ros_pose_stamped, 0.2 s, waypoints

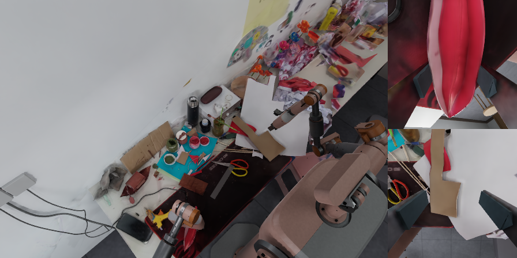R 380 -416 173, 30 1 -95, 0 -100 -1, 78. L 313 232 31, -16 -10 -98, -79 -58 19, 53. Camera 106 402 1299, 40 -36 -84, -67 -74 0
right_pose: {position: {x: 0.3797, y: -0.4158, z: 0.1726}, orientation: {x: -0.988, y: -0.001, z: -0.152, w: 0.006}}
right_gripper: {position: 0.0780}
left_pose: {position: {x: 0.3131, y: 0.2322, z: 0.0308}, orientation: {x: 0.887, y: -0.451, z: -0.047, w: 0.081}}
left_gripper: {position: 0.0532}

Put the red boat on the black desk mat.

right_pose: {position: {x: 0.3797, y: -0.4160, z: 0.1727}, orientation: {x: -0.988, y: -0.001, z: -0.152, w: 0.006}}
left_pose: {position: {x: 0.3122, y: 0.2316, z: 0.0242}, orientation: {x: 0.888, y: -0.450, z: -0.048, w: 0.081}}
left_gripper: {position: 0.0540}
